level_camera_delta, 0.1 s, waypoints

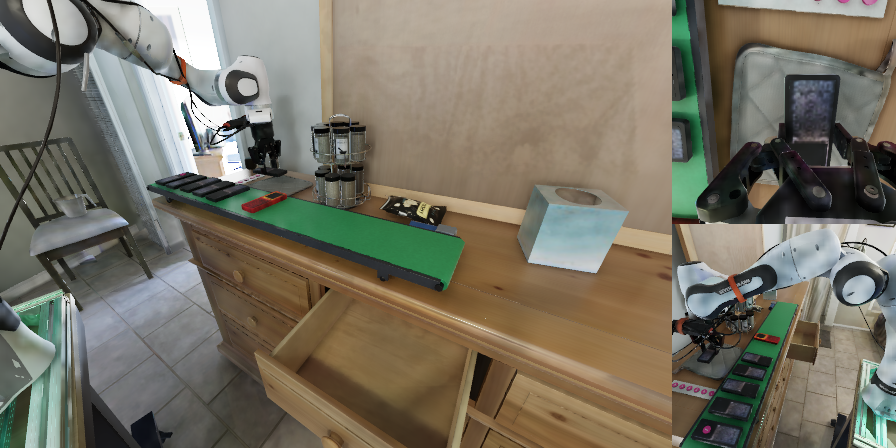R -254 266 941, 0 100 2, 49 -2 87, 53. Camera 335, -2 47 88, 100 4 0

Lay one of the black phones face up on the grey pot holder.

R502518500498505501460
